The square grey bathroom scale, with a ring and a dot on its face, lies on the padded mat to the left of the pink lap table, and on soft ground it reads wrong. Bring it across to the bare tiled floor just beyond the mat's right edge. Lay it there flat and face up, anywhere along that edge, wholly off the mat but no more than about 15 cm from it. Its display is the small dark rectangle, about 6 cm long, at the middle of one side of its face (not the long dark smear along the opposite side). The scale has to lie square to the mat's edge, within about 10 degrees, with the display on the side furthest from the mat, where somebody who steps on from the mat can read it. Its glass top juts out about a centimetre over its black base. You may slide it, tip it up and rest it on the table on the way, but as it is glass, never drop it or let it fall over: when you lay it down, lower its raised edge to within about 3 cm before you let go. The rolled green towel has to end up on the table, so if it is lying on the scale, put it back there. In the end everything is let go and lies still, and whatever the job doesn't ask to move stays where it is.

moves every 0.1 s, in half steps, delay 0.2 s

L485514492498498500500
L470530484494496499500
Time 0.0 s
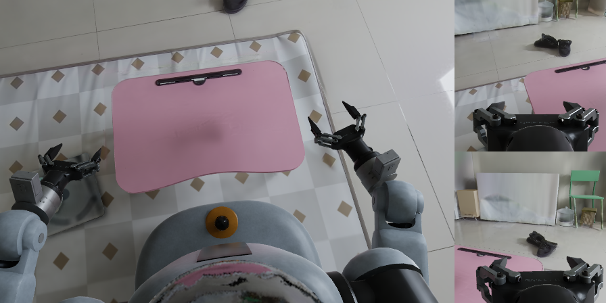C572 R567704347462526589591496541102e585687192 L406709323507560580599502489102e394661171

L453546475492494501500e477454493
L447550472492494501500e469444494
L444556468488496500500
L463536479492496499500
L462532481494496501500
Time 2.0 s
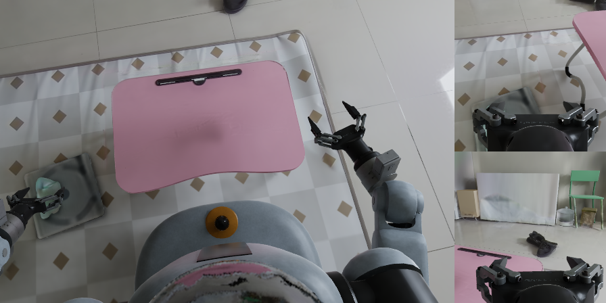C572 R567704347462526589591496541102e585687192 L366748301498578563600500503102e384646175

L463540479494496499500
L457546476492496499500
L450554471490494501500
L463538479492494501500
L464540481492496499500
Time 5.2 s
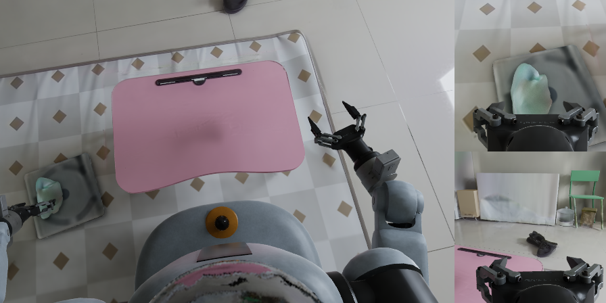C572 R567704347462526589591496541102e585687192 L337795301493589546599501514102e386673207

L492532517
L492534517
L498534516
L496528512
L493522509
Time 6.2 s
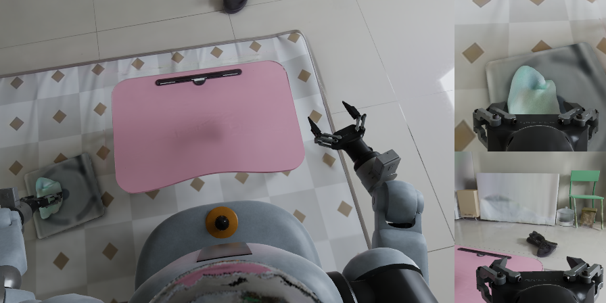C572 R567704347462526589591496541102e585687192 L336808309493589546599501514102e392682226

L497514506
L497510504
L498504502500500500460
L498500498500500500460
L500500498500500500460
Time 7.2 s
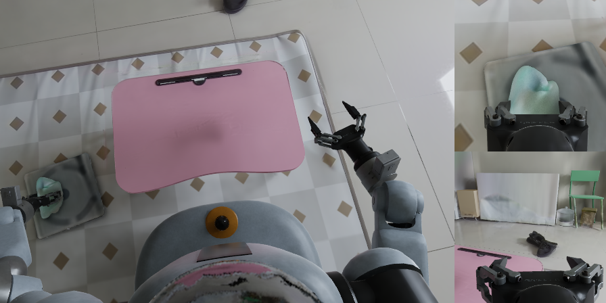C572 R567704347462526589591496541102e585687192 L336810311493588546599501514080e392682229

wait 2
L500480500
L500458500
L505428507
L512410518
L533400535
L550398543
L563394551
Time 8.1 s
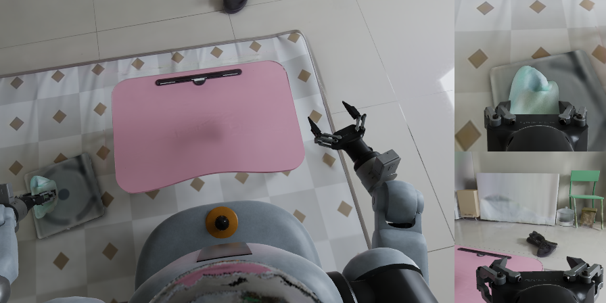C572 R567704347462526589591496541102e585687192 L338795310492589544599501515080e387677216

L562394549
L560394549
L560394549e472454484
L562392549e469450494
L560396545
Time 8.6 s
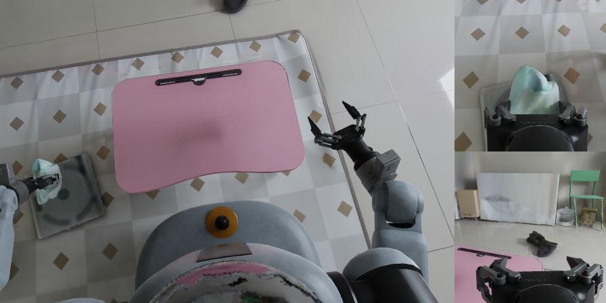C572 R567704347462526589591496541102e585687192 L352771320493589545599500516080e382668207

L570404546
L570406548e451414533
L579416554e459426545
L583426554
L580446550
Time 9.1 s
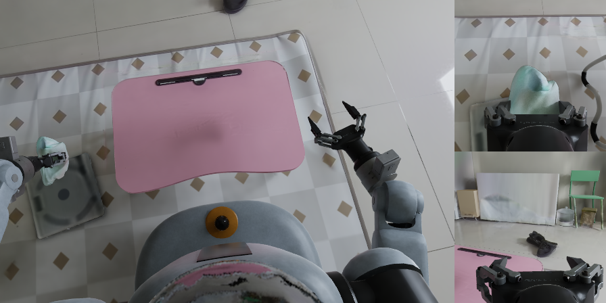C572 R567704347462526589591496541102e585687192 L367749331492589545599501516080e373654210

L570458546e489482547
L563466541e493484548
L541474528
L542482530
L554488534
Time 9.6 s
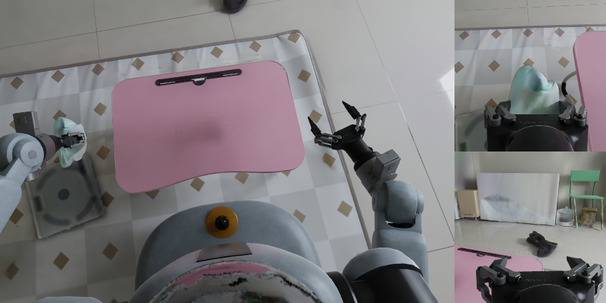C572 R567704347462526589591496541102e585687192 L384739341493589546599501514080e371649221

L571484544e507512551
L544486530e501494538
L542490530
L552494536
L571496542
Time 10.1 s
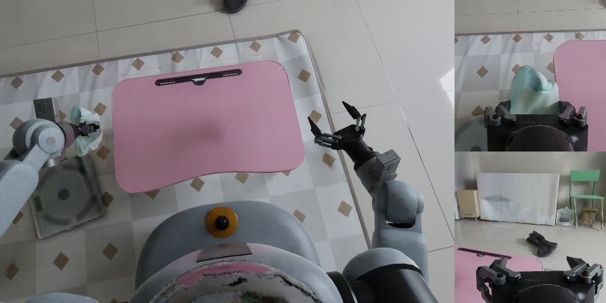C572 R567704347462526589591496541102e585687192 L394738348492589545599502514081e372652230

L542494528e506496541
L541496528e504488543
L543496536
L565498541
L542496528
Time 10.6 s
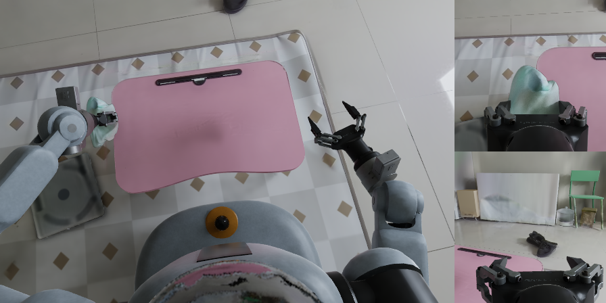C572 R567704347462526589591496541102e585687192 L408738356492589546599501514081e375655241

L539496528e510490544
L548498535e514486557
L565496543
L541496528
L535508525
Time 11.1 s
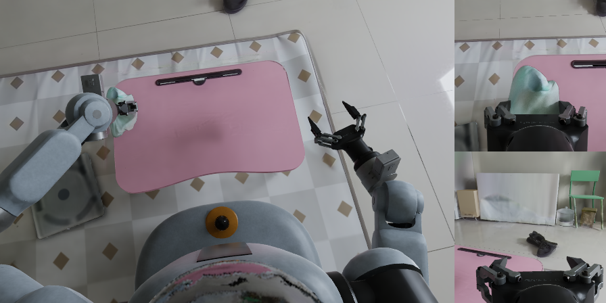C572 R567704347462526589591496541102e585687192 L422738364493589546599501514081e381657253

L536516529e520492545
L541516526e518484547
L518518517
L507526509
L507530505
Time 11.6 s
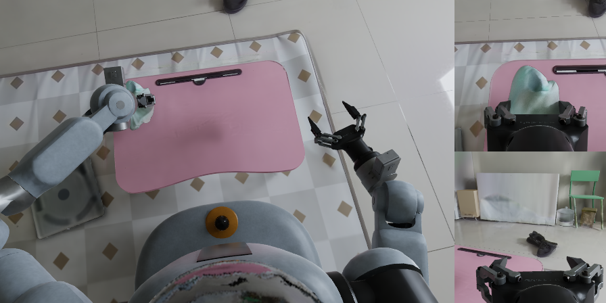C572 R567704347462526589591496541102e585687192 L430741370493589546599501514081e386657262

L505524505e504488517
L503518505e500480516
L499512504
L498512502
L498512502
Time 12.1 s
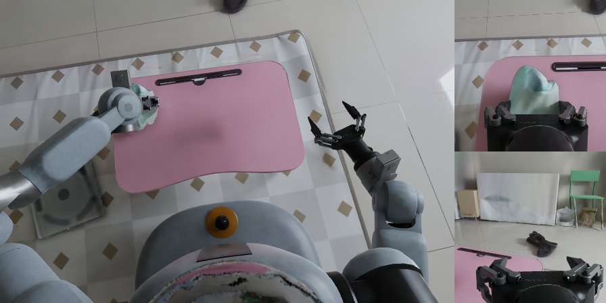C572 R567704347462526589591496541102e585687192 L432747371493589546599501514080e387657265

L500514502
L502512500e501486510
L500506500e497484510
L496498501
L497496504
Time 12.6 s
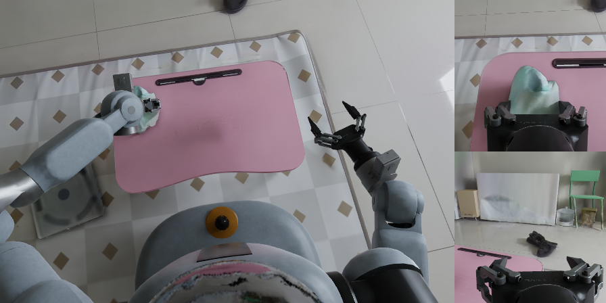C572 R567704347462526589591496541102e585687192 L432751371493589546599501514080e388656267

L498496502
L498496502
L500496502
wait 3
L500500500500500500522
L500502500500500500522
L500502500500500500519
L500502500500500500506
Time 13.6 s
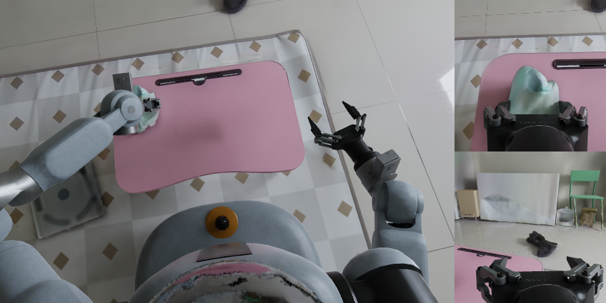C572 R567704347462526589591496541102e585687192 L432750371493589546599501514095e387655267

hold
hold
L499480492
L501458482
L506426475
L510406469
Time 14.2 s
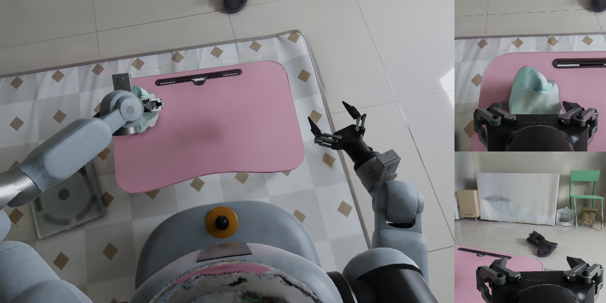C572 R567704347462526589591496541102e585687192 L431747369492589545599501514101e385653265

L513392465
L513388462
L497428451503508505500
L480470443504512513500
L477500446500510512500e476474466
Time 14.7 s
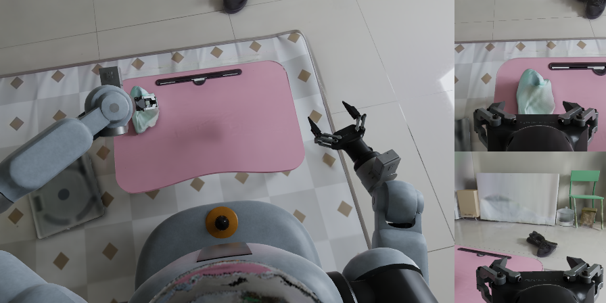C572 R567704347462526589591496541102e585687192 L432724359492588547599502513101e378645258

L482508443500510512500e478474467
L470504443504512517500
L469508433502512516500
L471516431500512516500
L471522431500512516500
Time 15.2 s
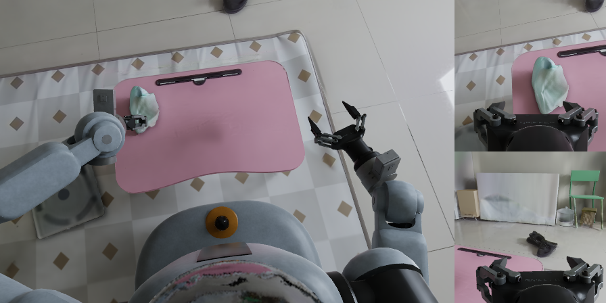C572 R567704347462526589591496541102e585687192 L424725345484585550599516504101e372640248

L473526432498512514500
L473532436498512514491
L470536437498512516491
L471540435498510516493
L484526457497506508500
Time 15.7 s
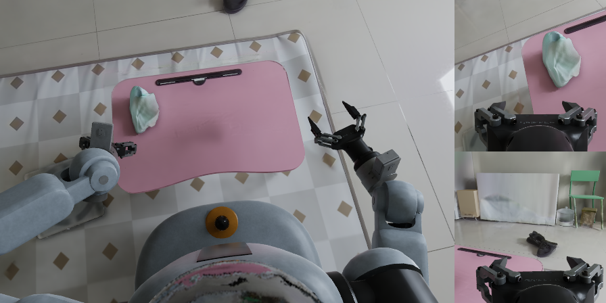C572 R567704347462526589591496541102e585687192 L415731331477582552595530494094e369637237

L485530460497506508490
L474532458500508514490e498492488
L468548439498508516492
L480532459499506510500
L480534459497506510488
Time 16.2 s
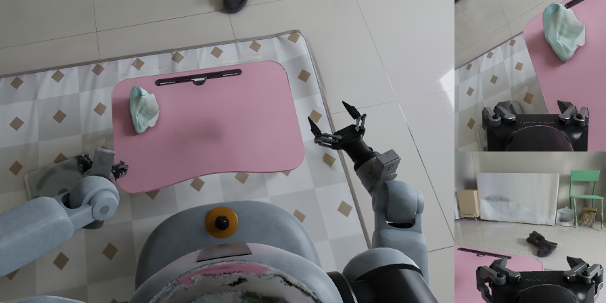C572 R567704347462526589591496541102e585687192 L409738320472579554591541488083e368636232

L472540458500508514488
L466552443498508516491
L476538458497504510500
L475536462499506510488
L471540462502510514488
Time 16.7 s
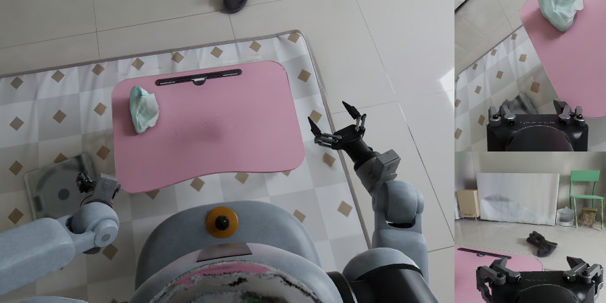C572 R567704347462526589591496541102e585687192 L404747310467577555585549482071e368637229

L464556440498510516491
L476540458496506512500
L477538462498506512488
L475542464502510512488
L467556445498512514491
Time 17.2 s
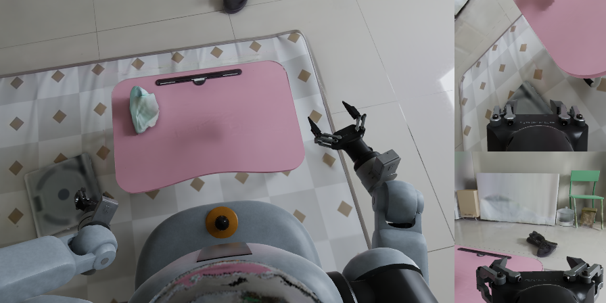C572 R567704347462526589591496541102e585687192 L398755302463572559578559477056e368639228

L475538460498508512500
L475538464498508512489
L473544464502512512489
L463554448500512516492e510532489
L473538462498508512500e506524489
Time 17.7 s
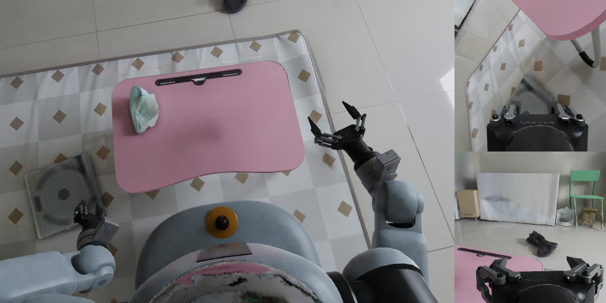C572 R567704347462526589591496541102e585687192 L391766293462567564569567471039e369644228

L474536466501508510492
L472540468502512512492
L463554448500512516494
L472536466500508512500
L474536466498510512500
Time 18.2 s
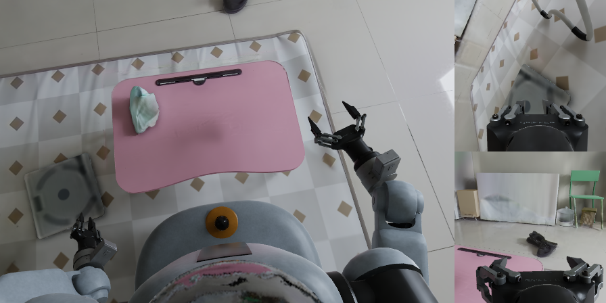C572 R567704347462526589591496541102e585687192 L384777283461562568558574466030e372651228

L471542466502514512500
L464554453500516516500
L472536466498510512500e515532482
L474534470500510512500e515532478
L464542469502512514500
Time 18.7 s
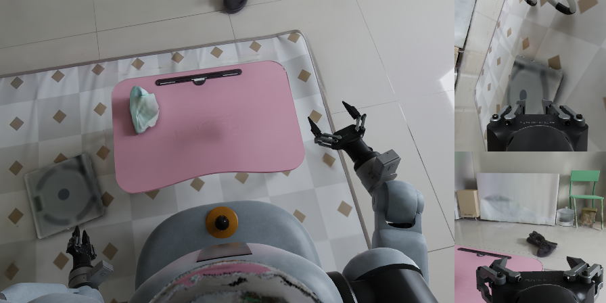C572 R567704347462526589591496541102e585687192 L379787275462558572546579460030e376660227

L461552460500514516500
L470534471500512512500
L477530477501512510500
L476530483501510510500
L480530483499510510500e521530479
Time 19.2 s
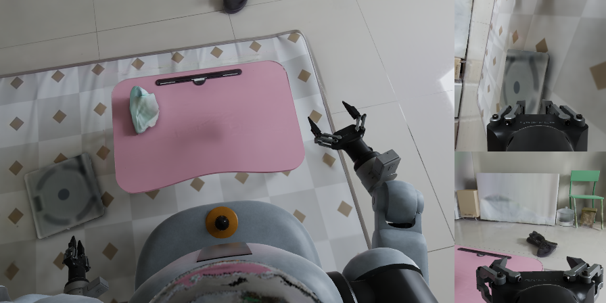C572 R567704347462526589591496541102e585687192 L372796268464553576534584457030e381669224

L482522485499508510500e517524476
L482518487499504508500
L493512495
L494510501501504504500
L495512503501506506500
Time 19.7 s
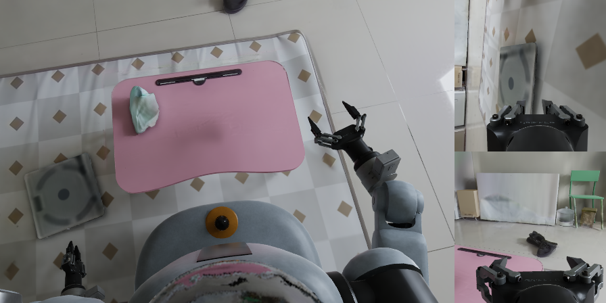C572 R567704347462526589591496541102e585687192 L368801265465552578526585455030e385675221

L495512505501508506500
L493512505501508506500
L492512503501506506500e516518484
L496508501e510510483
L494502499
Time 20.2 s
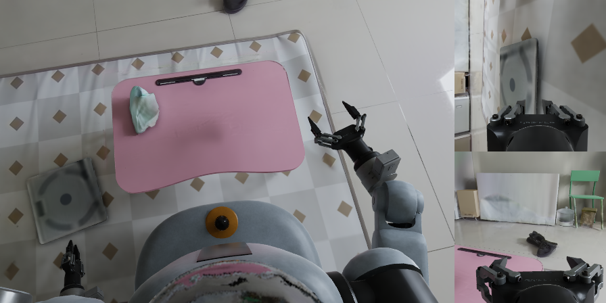C572 R567704347462526589591496541102e585687192 L367804266467550580519587454030e388679221

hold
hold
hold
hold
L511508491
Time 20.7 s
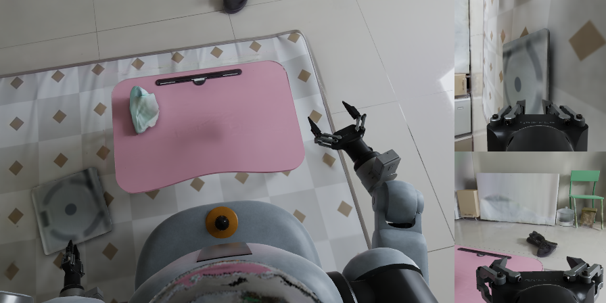C572 R567704347462526589591496541102e585687192 L366805266467549580519587454030e390680219

L521516483500502500500
L523518481
L514516486
L501514504
L491512519
L489504519
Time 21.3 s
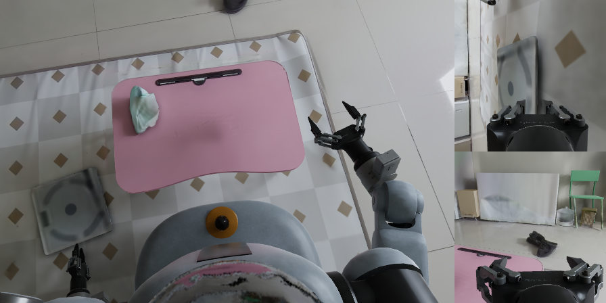C572 R567704347462526589591496541102e585687192 L371809263468550581518587454030e393684218

L489500519e501500494
L492502517e501500492
L488500510
L491500509
L492502511
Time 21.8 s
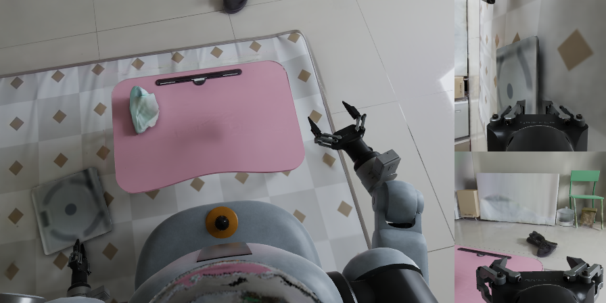C572 R567704347462526589591496541102e585687192 L369810267468549581518587454030e394685218

L496502514
L494502515
L494502515
L494500511
L497500508
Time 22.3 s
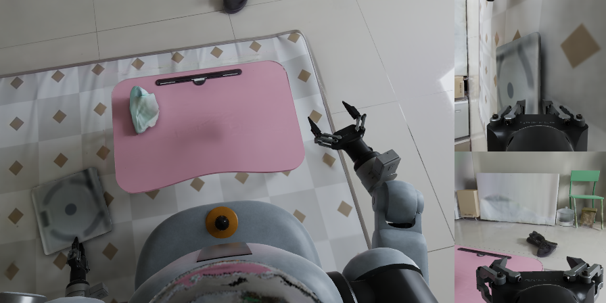C572 R567704347462526589591496541102e585687192 L368811270468550581518587454030e395685218

hold
hold
hold
hold
L500502500500500500470
L500506498500500500470
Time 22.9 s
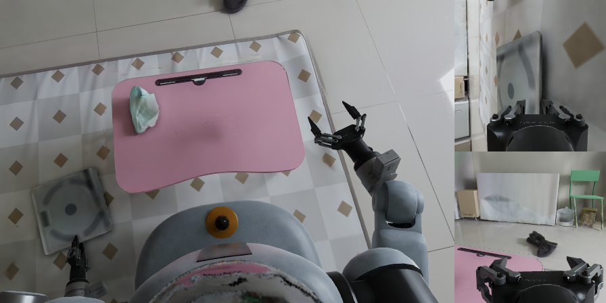C572 R567704347462526589591496541102e585687192 L368811270468549581518587454030e394685219

L498480502502500500480
L497454504502500500485
L494426511502500500486
L494412517500500500487
L492406527500500500489
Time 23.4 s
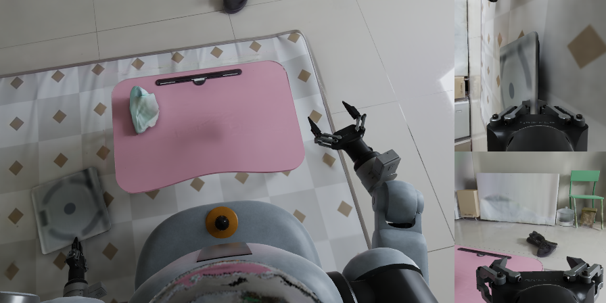C572 R567704347462526589591496541102e585687192 L368805270468550580518587454012e388678219

L491408533502500498490e441412488
L490414541497500495492e445402486
L487416547491498495493
L485422550483498492494
L485430552477498489494
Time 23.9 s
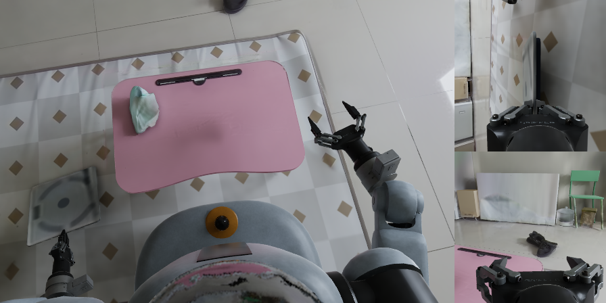C572 R567704347462526589591496541102e585687192 L364784277469555578519584449006e374655217

L486434557475500488495
L484438558475500488495
L483440562475500488495
L483442566477498489494
L480444570477500491494
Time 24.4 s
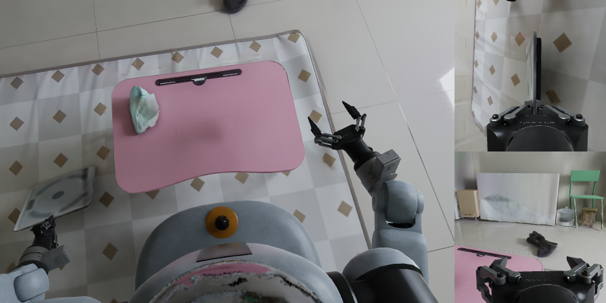C572 R567704347462526589591496541102e585687192 L360771288476576560527565429006e367631214

L478448572477500491494
L475452575477500491494
L473456575477500491494
L471460579475500490494
L471464579475500490494
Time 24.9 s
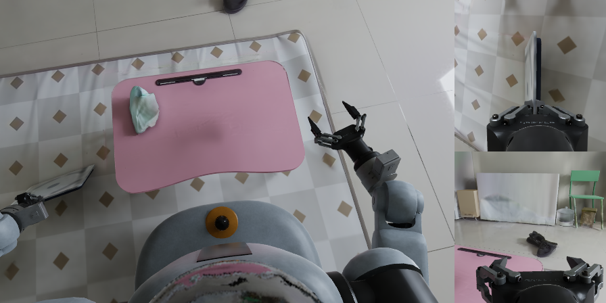C572 R567704347462526589591496541102e585687192 L355762301484591538533541415006e367626214

L470472581477500491494
L471478579477500491494
L469484576475500490495e515562593
L470490572473500490495e525564611
L473496565479496491495
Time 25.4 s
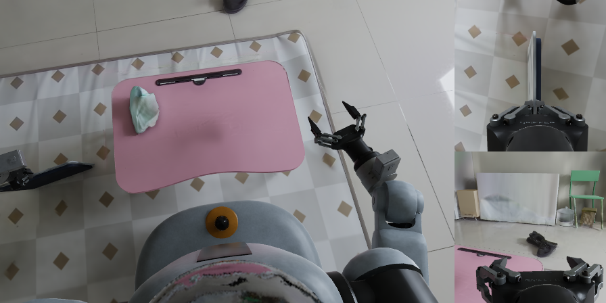C572 R567704347462526589591496541102e585687192 L349756319493599514535516408005e368634229

L476500555485496494495
L480502542488498496495
L484504530490500497496
L486504526
L489504521
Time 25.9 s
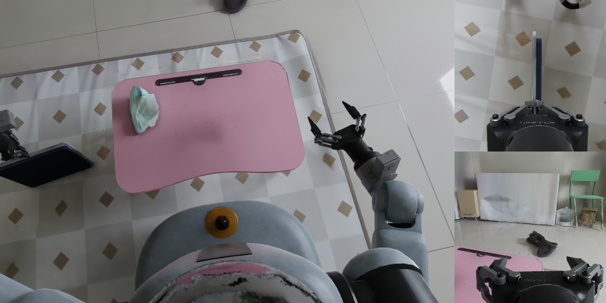C572 R567704347462526589591496541102e585687192 L344755331499600500536500407005e374644251

L490506515
L492506513
L492506511
L492504511
L493504505
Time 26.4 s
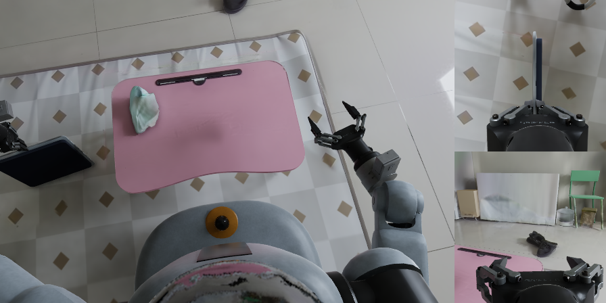C572 R567704347462526589591496541102e585687192 L343755336500600500536500407006e378646259

L496506499498500502514
L499510494
L499508492
L499508490498500500494
L501508490498500500491
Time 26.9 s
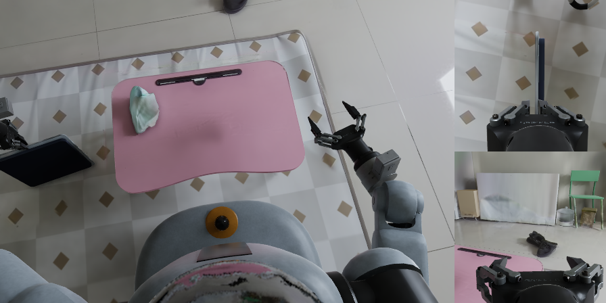C572 R567704347462526589591496541102e585687192 L342755338499600500536500407017e380646261

L499508490498500500493
L499506492
L499506492
L499506492
L499504494
